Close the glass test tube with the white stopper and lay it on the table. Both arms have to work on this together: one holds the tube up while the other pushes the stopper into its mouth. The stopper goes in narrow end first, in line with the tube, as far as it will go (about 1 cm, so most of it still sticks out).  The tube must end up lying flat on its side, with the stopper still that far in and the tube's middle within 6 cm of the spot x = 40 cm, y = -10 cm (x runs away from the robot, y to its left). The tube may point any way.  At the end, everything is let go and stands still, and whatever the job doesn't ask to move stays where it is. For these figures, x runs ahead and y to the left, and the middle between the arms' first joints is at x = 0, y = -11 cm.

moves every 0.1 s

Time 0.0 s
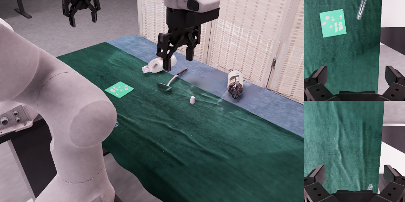C536 R519587409501600498427499431085e433502329 L434589498499600498427498432085e348502421

R502504503501500501460
R503507507502500502460
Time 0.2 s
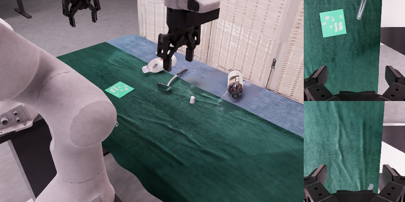C536 R520588409501600499427499432077e433501330 L434589498499600498427498432085e348502421

R507515514504500504463
R509519519506500505472
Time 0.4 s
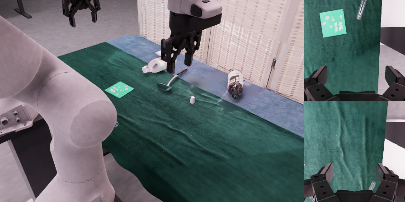C536 R521591412497600502427499432060e437499332 L434589498499600498427498432085e348502421

R514526526508500507481
R516530531510500509489
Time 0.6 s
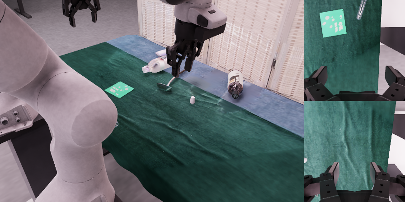C536 R524597418492599508427500432045e444497337 L434589498499600498427498432085e348502421

R519536537511500511500
R520539540513500511500
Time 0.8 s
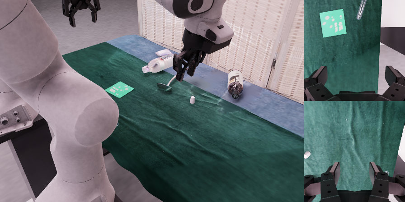C536 R528605425484597516427499432044e455494345 L434589498499600498427498432085e348502421

R521541543513500512500
R521541543513500512500
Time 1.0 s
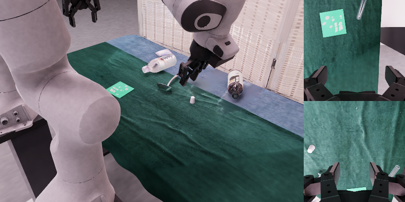C536 R531614434475594525427499432044e467494356 L434589498499600498427498432085e348502421

R523541544514500512500
R523540543514500511500
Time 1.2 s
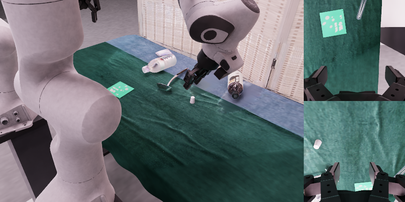C536 R536623443468588534426499432044e477497368 L434589498499600498427498432085e348502421

R521540542514500512500
R521539542513500512500
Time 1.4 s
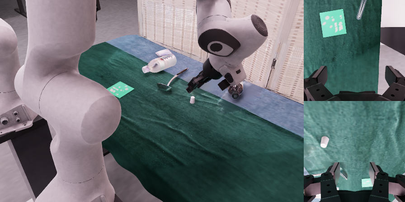C536 R540632451460581542426499432044e487503379 L434589498499600498427498432085e348502421

R521535538512500511500
R519532534511500509500
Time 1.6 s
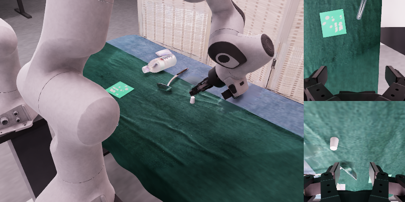C536 R544640458454574549426499432044e496511387 L434589498499600498427498432085e348502421

R514523528509500507500
R511520522507500506500
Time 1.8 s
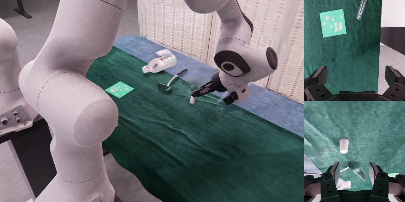C536 R546644463451570552426499432044e502516390 L434589498499600498427498432085e348502421

R507513516505500504500
R506509511504500503500
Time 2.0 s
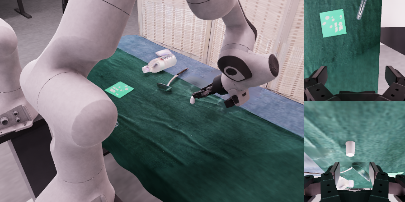C536 R548647466449566555426500432044e506521393 L434589498499600498427498432085e348502421

R502503505
R501500502
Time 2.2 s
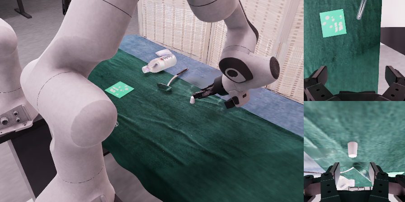C536 R549648467448565556426500432044e507522393 L434589498499600498427498432085e348502421

hold
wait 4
R498504503
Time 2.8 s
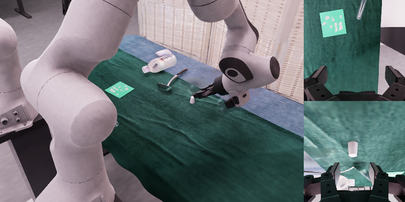C536 R548648467448565556426500432044e507523393 L434589498499600498427498432085e348502421

R497507505
R496514508500500500492
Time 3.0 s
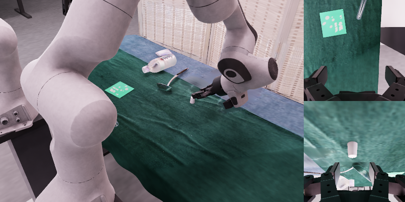C536 R547649468448564556427499432043e507524394 L434589498499600498427498432085e348502421

R496517509500500500492
R497513507500500500495
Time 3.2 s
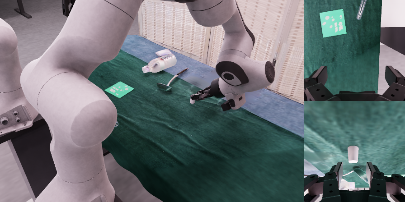C536 R546653470448564556427499432036e508525395 L434589498499600498427498432085e348502421

R498510506
R499508505
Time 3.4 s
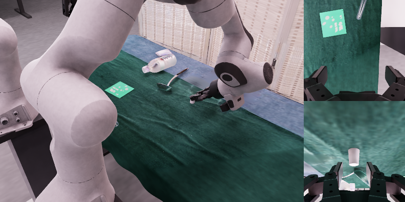C536 R546654471448564556427499432036e509527396 L434589498499600498427498432085e348502421

R497511505
R498510504
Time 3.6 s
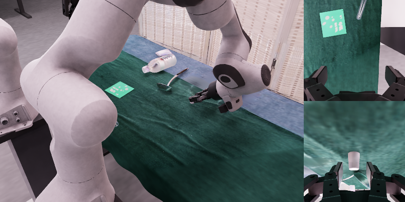C536 R545656472448564556427499432036e509528397 L434589498499600498427498432085e348502421

R499506503
R499505503
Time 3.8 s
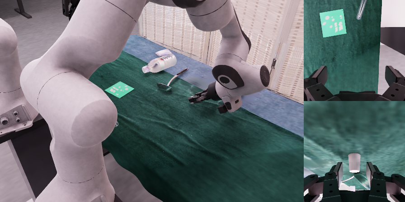C536 R545657472448564556427499432036e509528397 L434589498499600498427498432085e348502421

R498508503
R499507503
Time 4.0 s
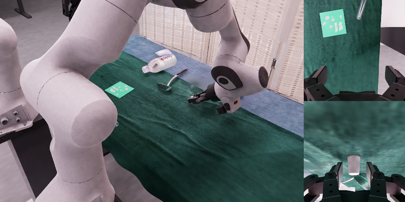C536 R544658473448564556427499432036e509529398 L434589498499600498427498432085e348502421

R500505502
R500502501
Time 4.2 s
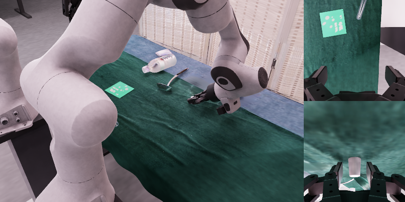C536 R544659473448564556427499432036e510530398 L434589498499600498427498432085e348502421

R500503501499500499464
R500503501499500499464
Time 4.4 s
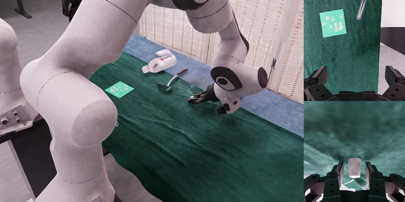C536 R544659473448565556427500432028e510530398 L434589498499600498427498432085e348502421

R500502500499500499467
R500501500500500500476
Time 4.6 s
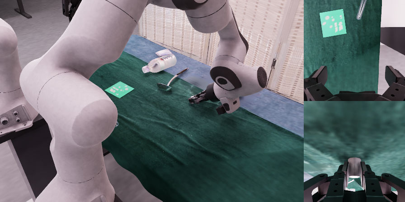C536 R544659474448565556427500432017e509530398 L434589498499600498427498432085e348502421

R500501499500501500483
R500501499500501500483
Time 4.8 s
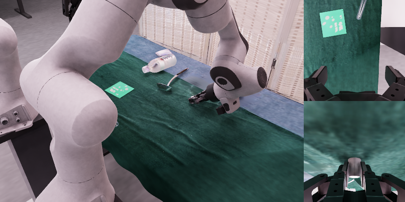C536 R544659474448564556426500432017e509530398 L434589498499600498427498432085e348502421

R500501499500500500483
R500500499498500498490
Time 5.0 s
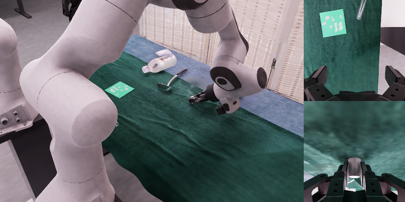C536 R544659474448564556426500432017e509530398 L434589498499600498427498432085e348502421

R500498500497500497490
R500495500492500493490
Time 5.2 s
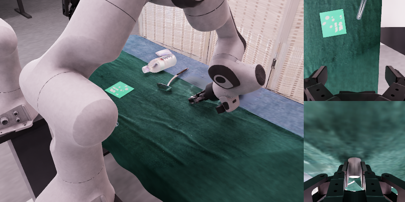C536 R544659474451568554426500432017e507528399 L434589498499600498427498432085e348502421

R500492500489500491490
R498490501485500487490
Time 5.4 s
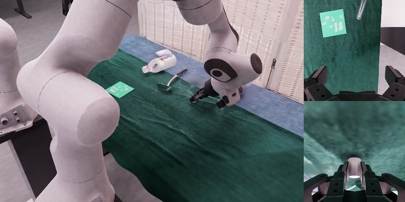C536 R545658474457577547426500433017e503525400 L434589498499600498427498432085e348502421

R496492501482500484490
R496495500480500482490
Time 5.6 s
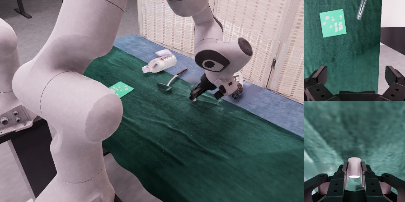C536 R545657474465585539426500433017e498522401 L434589498499600498427498432085e348502421

R496496501479500482490
R498498499479500482490
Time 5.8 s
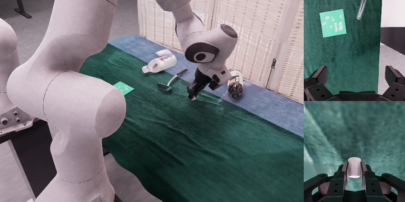C536 R544656474480596522427500432017e489519405 L434589498499600498427498432085e348502421

R500499499479500482490
R500501499479501482490
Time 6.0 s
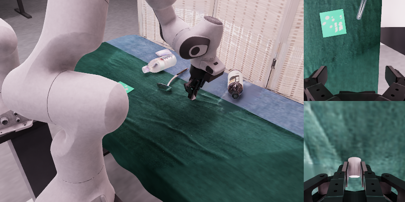C536 R543656474490599511427500432017e483519407 L434589498499600498427498432085e348502421

R500503499478501481490
R500504500479501481490
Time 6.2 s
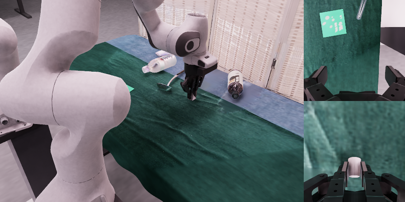C536 R543657474508599492427500432017e474523414 L434589498499600498427498432085e348502421

R501503500479501481490
R502503499481501483490
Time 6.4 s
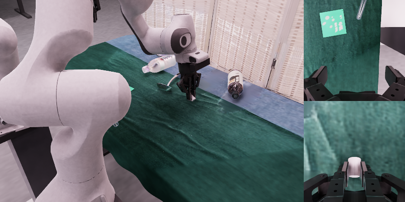C536 R543658474521595478427500432017e466528419 L434589498499600498427498432085e348502421

R502503499483501485490
R502503499489501490490
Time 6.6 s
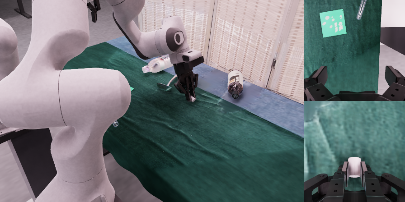C536 R543660474530590468427500432017e461533423 L434589498499600498427498432085e348502421

R502502500493501494490
R502500499496501498490
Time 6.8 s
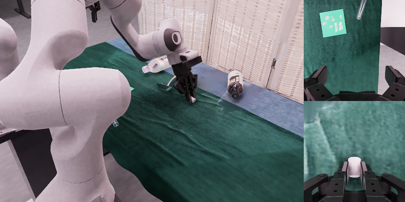C536 R543660474533588465427500432017e459535424 L434589498499600498427498432085e348502421

R501500499
hold
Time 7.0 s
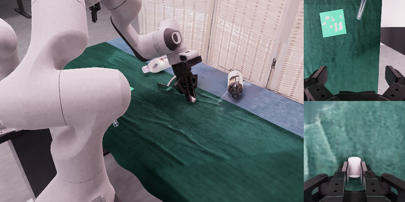C536 R543660474533587464426500432017e459536425 L434589498499600498427498432085e348502421

hold
hold
hold
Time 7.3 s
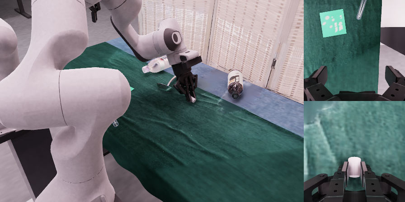C536 R543660474533587464426500432017e459536425 L434589498499600498427498432085e348502421

R500499499500500500522 L502504496500501500462
R500499500500500500522 L504508493499501499462
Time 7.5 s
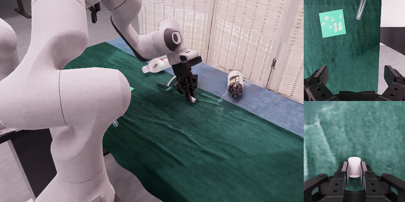C536 R543660474533587463426500433021e459536425 L434589498499600497426498432077e348502421

R500498500500500500522 L508517486498502498465
R500499500500500500514 L510522482498503498474
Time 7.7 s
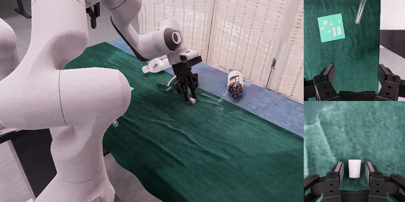C536 R543660474533587464426500433036e459536424 L436593494501600496425498434058e347502421

R500497499501500500505 L515530474498505498484
R500496499501500501500 L518535470497505497494
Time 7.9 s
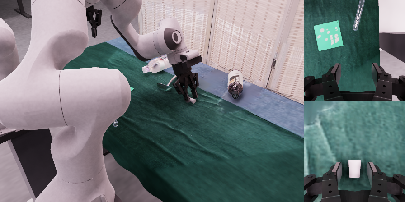C536 R543659474533587464426500433039e459535424 L439600489502600494423497437047e347501423

R501494499505500504500 L521542464496506497500
R501493499508500508500 L521546462496506496500
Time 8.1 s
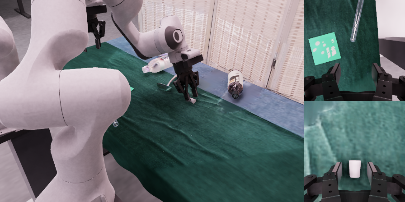C536 R544658474530590467426500433039e461533422 L443609481503600491420497441047e349500426

R502493497513500512500 L524547460496506496500
R503492496516499515500 L523547460496507496500
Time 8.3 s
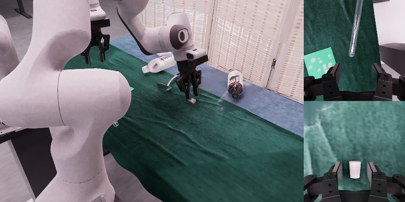C536 R544656474524593473426500433039e464529420 L446616474505599488418498443047e352498430

R502494496519499517500 L523546460495507496500
R502495496519500517500 L524546460495506496500
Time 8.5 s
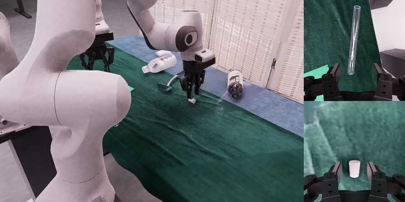C536 R545654473509599489426499433039e473522413 L452628464507598484414498449047e363495438

R502497497520500517500 L521542465496506496500
R501498498520500518500 L520538468496505497500
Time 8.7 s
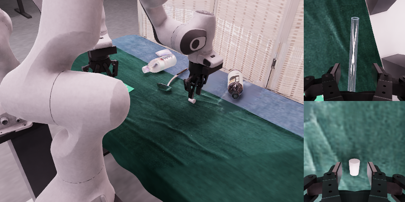C536 R545653472496600503426499433039e481518407 L456637456508598481412498453047e374494443

R502499498520499518500 L517529475497504497500
R503499498520499517500 L514524479497504497500
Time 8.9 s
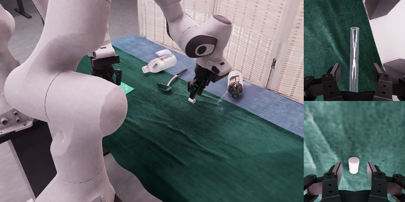C536 R546653471486598514426499433039e486517403 L458642452509597479410499455047e382494445

R502500500520500517500 L509516486498502498500
R502501500519500517500 L506512491499501499500
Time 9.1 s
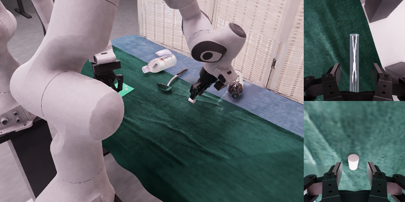C536 R547652470471591530426499433039e495518399 L460646448510597477410499457047e389495445

R503502500517500515500 L505505497
R503502501514500512500 L502502499
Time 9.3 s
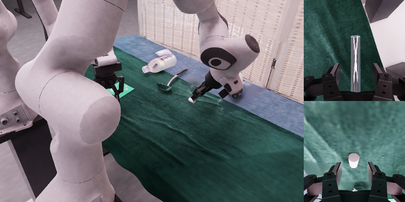C536 R547653469462583540426499432039e500520396 L461647447510597477409499458047e391495445

R500501502510500508500
R500500502507500505500
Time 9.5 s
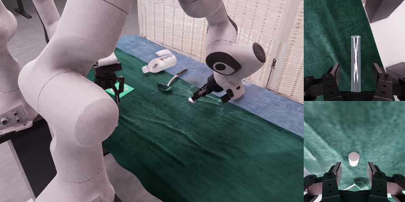C536 R548653469458579545426499432039e503521395 L461647447510597477409499458047e391495445

R500500502503500502500
hold
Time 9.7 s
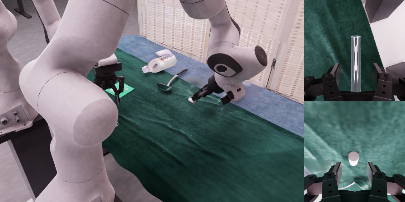C536 R548653469457577547426500432039e504521395 L461647448510597477409500458047e391495445

R500500502
hold
